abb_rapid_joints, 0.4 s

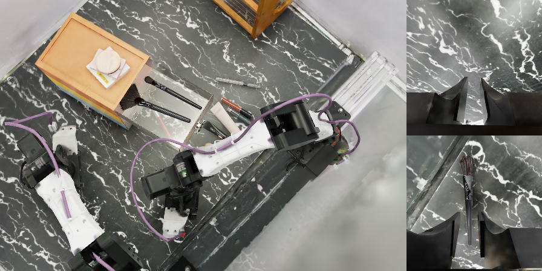R joints 66 118 87 -44 -27 -60, 133 109 40, -32 40 -86, 77 64 1, 30. L joints -6 111 91 -63 5 34, 368 271 90, 12 -10 -99, -65 -76 0, 20. Camera 46 119 1264, 14 -15 -98, -71 -70 0
T_ROB_R: MoveAbsJ [66.2,118.1,87.4,-43.9,-27.3,-60.1], vmax, fine, tool0;
T_ROB_R: g_MoveTo 29.6;
T_ROB_L: MoveAbsJ [-5.9,111.0,91.0,-63.0,5.4,33.6], vmax, fine, tool0;
T_ROB_L: g_MoveTo 19.6;

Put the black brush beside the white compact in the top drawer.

T_ROB_R: MoveAbsJ [66.5,121.0,85.6,-41.1,-26.6,-60.0], vmax, fine, tool0;
T_ROB_R: g_MoveTo 29.8;
T_ROB_L: g_MoveTo 19.0;
